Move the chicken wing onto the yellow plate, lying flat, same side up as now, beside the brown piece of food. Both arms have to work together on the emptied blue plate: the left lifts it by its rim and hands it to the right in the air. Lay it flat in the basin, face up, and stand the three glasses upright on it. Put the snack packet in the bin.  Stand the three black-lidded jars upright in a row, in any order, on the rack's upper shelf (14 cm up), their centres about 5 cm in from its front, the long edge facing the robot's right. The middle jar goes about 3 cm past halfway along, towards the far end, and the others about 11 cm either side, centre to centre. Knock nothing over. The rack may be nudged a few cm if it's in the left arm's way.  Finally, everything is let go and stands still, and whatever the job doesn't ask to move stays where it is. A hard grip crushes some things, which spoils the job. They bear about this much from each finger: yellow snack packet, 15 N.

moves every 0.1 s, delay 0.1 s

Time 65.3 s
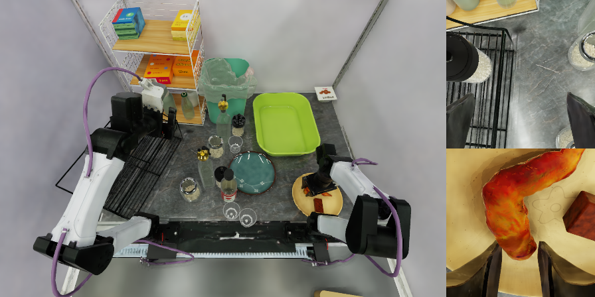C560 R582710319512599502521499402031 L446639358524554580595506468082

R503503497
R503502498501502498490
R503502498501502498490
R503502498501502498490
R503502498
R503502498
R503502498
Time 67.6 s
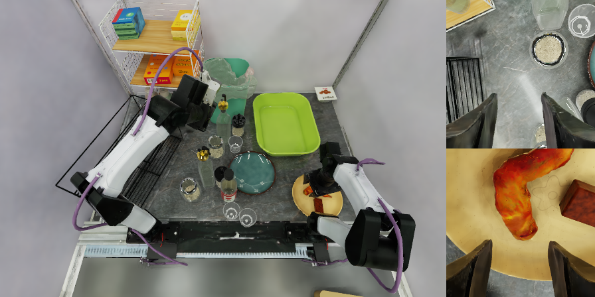C560 R582702319514599509519506402049 L480643363524571566586516452039

R502459500509498497500 L523510493499501509500
R503460498509498497500 L521513490499501510500
R505451500513498496500 L527513486500503510500
R505457502512498496500 L523509489500502508500
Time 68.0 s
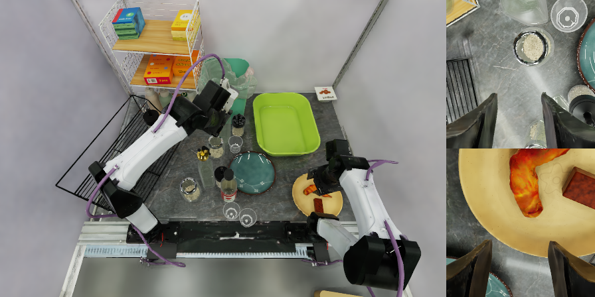C560 R583690320516596521518518403050 L491649359521576562581522445039

R506456502512497496500 L521513488500502508500
R505457500510496496500 L519513488501501508500
R506450502513496496500 L524516484502503509500
R504457502511496496500 L520514486501503508500
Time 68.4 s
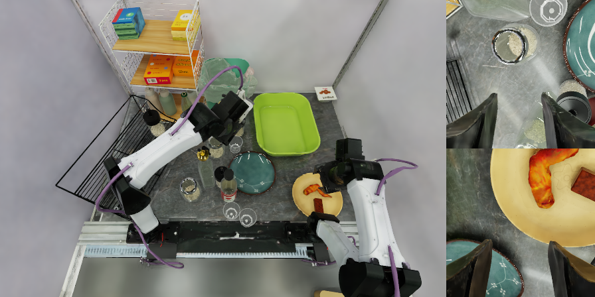C560 R585680320519593531518527406050 L498653354520578559577526441039

R503455501513495496500 L519517485501502508500
R503454501513495496500 L517519485501502509500
R504447503515495496500 L521523482501503510500
R501455504513494497500 L517521484501503509500
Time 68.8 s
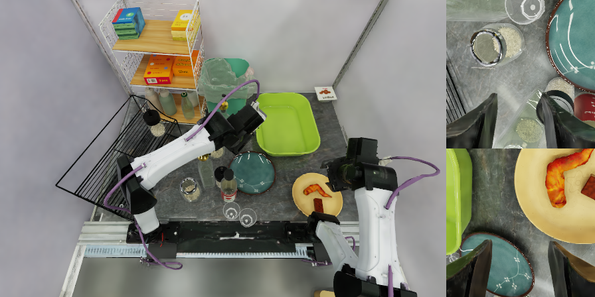C560 R587668320524587542519539410050 L506659349519580558571529436039

R499457503513493497500 L516523484501502510500
R498458503513493497500 L515523484502502510500
R499451503516493497500 L519526480502503511500
R498457504514493497500 L515522483502503510500
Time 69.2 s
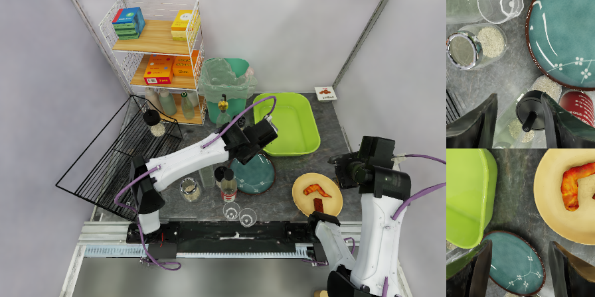C560 R589656321527580553520549415050 L514667341516582555564534431039

R497461504513493497500 L515522483501503510500
R495465504511492497500 L515520484502503509500
R496461504512493497500 L519522481502504509500
R496465504511493497500 L517516484502503507500
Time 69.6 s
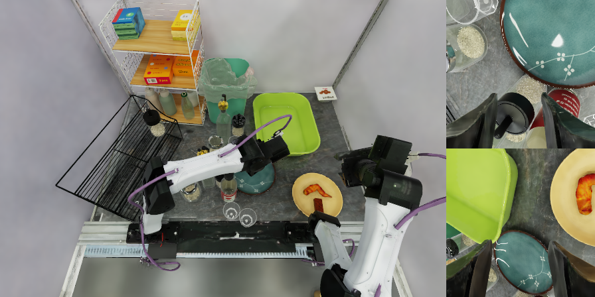C560 R590649321528575560522556420050 L520676334513584553556537426039

R495470504510493497500 L518515483502504507500
R494475504508493497500 L518515484503504507500
R495473504509493496500 L522518481502505508500
R495474503508494496500 L517515484502504507500
